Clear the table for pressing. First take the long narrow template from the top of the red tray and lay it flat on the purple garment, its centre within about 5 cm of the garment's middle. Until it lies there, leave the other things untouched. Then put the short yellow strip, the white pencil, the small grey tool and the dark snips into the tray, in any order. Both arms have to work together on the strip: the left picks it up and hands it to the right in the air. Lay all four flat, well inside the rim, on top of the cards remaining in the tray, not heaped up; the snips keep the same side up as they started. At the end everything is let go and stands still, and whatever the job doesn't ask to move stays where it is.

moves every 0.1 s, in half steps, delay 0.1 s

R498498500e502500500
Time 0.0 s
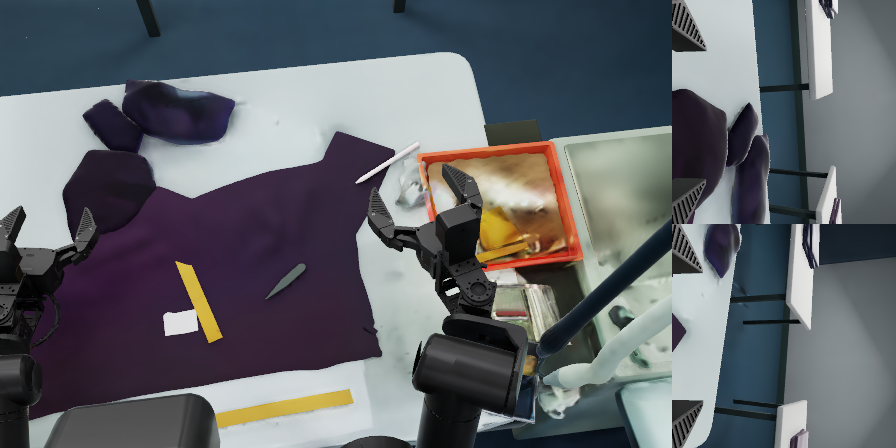C566 R527744381465526590593500536108e534773257 L380785388501529596600502498108e387777241

R496494502502498496500e512496501
R490484506504494490500e524494505
R484480509505492486500e538488508
R479474511507490482500e549484510
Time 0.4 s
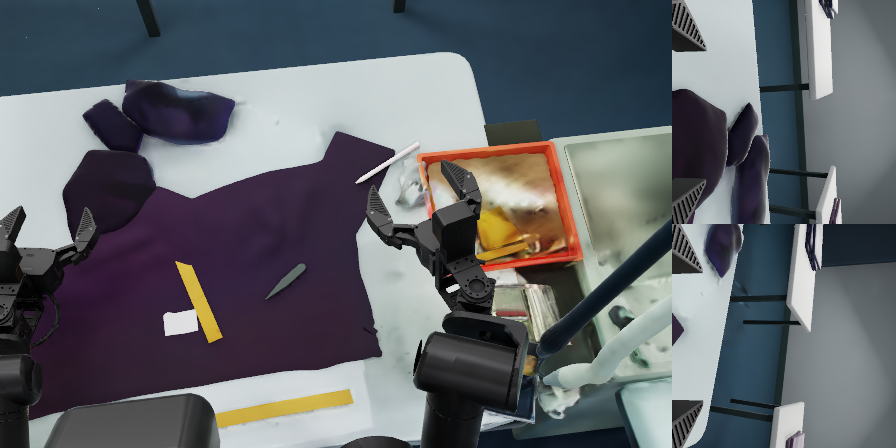C566 R526741382464526590592493538108e539771258 L380785388501529596600502498108e387777241

R473474511507486478500e559478511
R465472512509484476500e567470513
R459474512509484474500e573462514
R450480508509482470500e579454518
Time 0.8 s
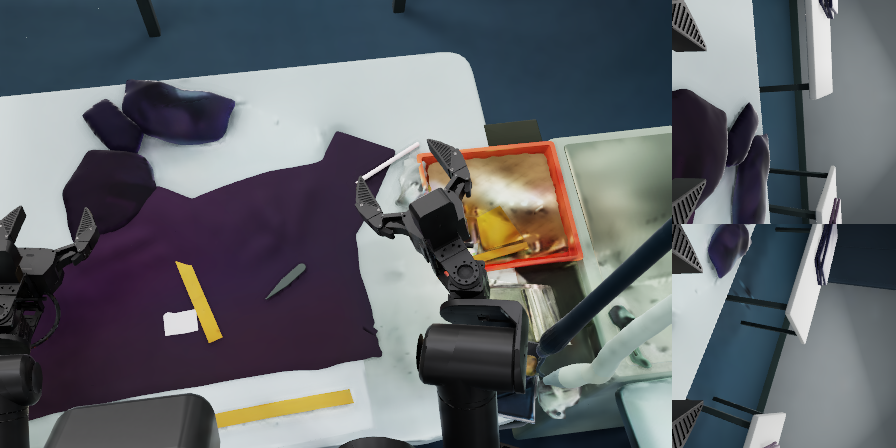C566 R519735384460526588585475546108e551765261 L380785388501529596600502498108e387777241

R444482505508478468500e583444520
R440492499506476466500e583434522
R440502497504476466500e583422524
R437514491502476466500e579412526
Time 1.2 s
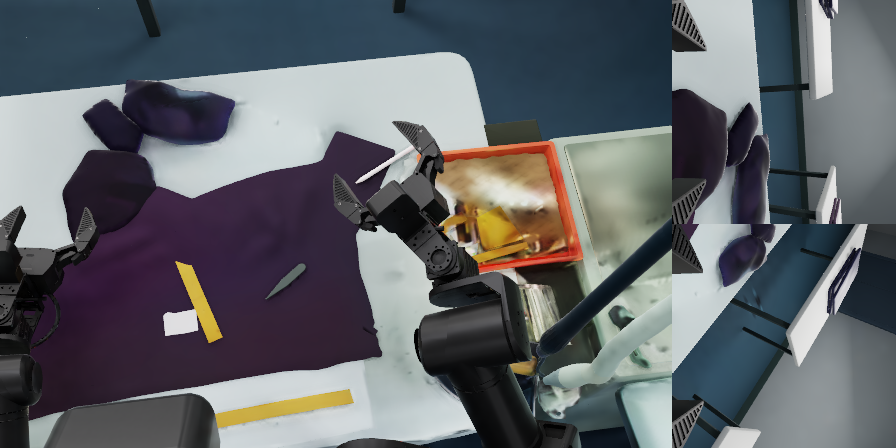C566 R507731385453531582568454557108e568752265 L380785388501529596600502498108e387777241

R441524487502476464500e575402526
R445536481500476462500e567392527
R455550476496478462500e559382529
R465558474494478464500e549374528
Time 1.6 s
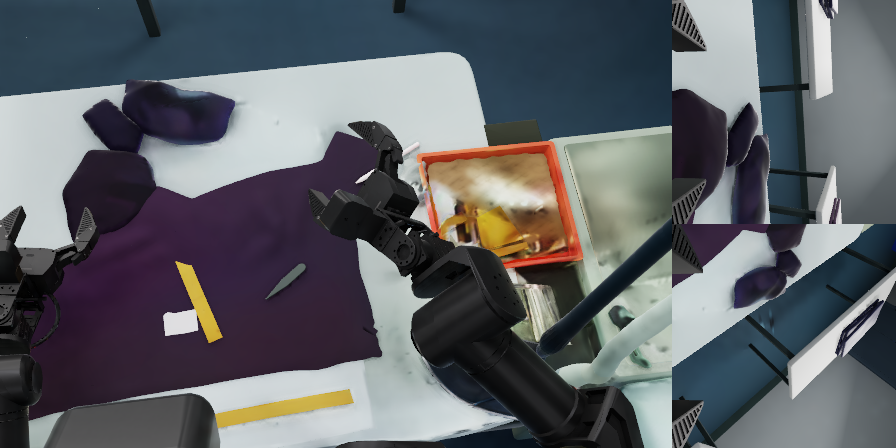C566 R496737381449543575544439566108e581730271 L380785388501529596600502498108e387777241

R477566471492480464500e537370528
R493572470490484464500e523366527
R507572470490486464500e509364526
R523568471490488464500e497364524
